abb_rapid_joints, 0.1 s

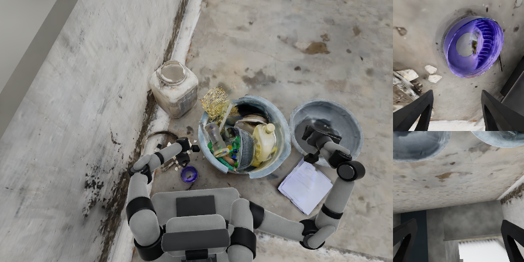R joints 39 78 94 -103 -49 -76 -38, 364 -540 523, 73 -23 -64, 40 91 13, 89. L joints -47 11 -76 -66 9 63 -62, 362 62 105, -41 -2 -91, -86 -33 39, 52. Camera 61 -8 1404, 36 -2 -93, -7 -100 -1
T_ROB_R: MoveAbsJ [38.6,78.2,94.1,-103.1,-49.5,-75.6,-38.1], vmax, fine, tool0;
T_ROB_R: g_MoveTo 89.0;
T_ROB_L: MoveAbsJ [-47.1,10.9,-75.9,-65.9,9.0,62.8,-62.1], vmax, fine, tool0;
T_ROB_L: g_MoveTo 52.2;

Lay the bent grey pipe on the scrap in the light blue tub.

T_ROB_R: g_MoveTo 89.7;
T_ROB_L: MoveAbsJ [-44.0,12.4,-71.2,-69.8,11.8,71.9,-51.3], vmax, fine, tool0;
T_ROB_L: g_MoveTo 49.1;
